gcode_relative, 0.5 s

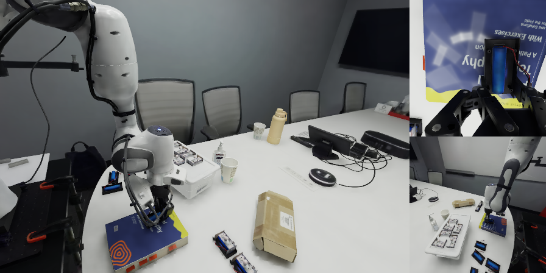R 456 -91 67, 0 1 -100, -19 98 1, 43. Camera 293 -611 664, 47 76 -45, 87 -49 8

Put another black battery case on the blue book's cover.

G91 G1 X0.1 Y0.3 Z-0.5 A0.0 B0.0 C0.0 S2.4
